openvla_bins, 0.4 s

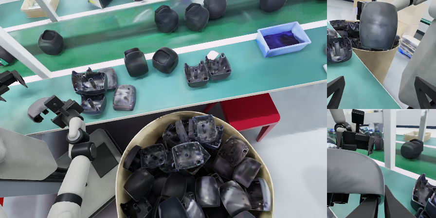R -410 -26 678, -75 -55 36, 66 -69 30, 7. L -619 -70 738, 83 51 -20, -54 67 -52, 90. Camera 752, -10 -39 -92

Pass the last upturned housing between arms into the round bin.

167 152 124 107 154 113 0 92 107 145 144 89 124 255
